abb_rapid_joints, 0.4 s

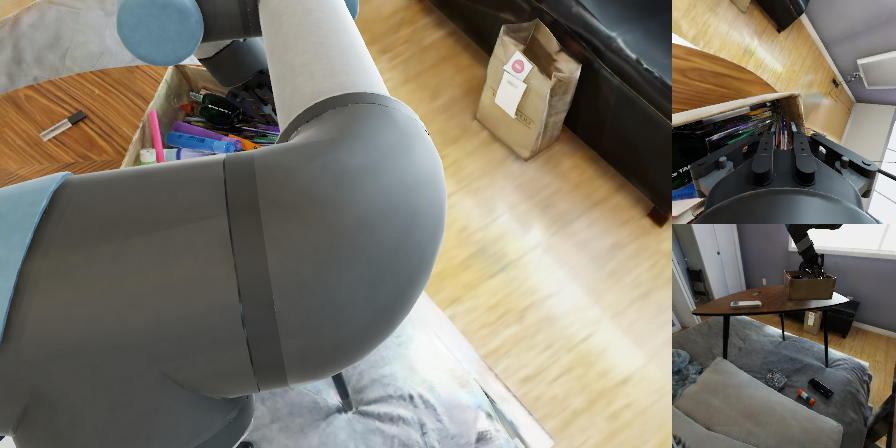R joints -202 -48 71 -93 -120 41, 626 -236 99, -46 -35 -81, -70 -43 58, 20. Camera 148 -1 788, 42 -25 -87, -52 -85 0
MoveAbsJ [-201.6,-47.6,70.5,-92.9,-119.8,41.2], vmax, fine, tool0;
g_MoveTo 19.6;

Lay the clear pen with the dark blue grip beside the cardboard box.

MoveAbsJ [-202.0,-47.6,71.6,-94.0,-119.8,40.9], vmax, fine, tool0;
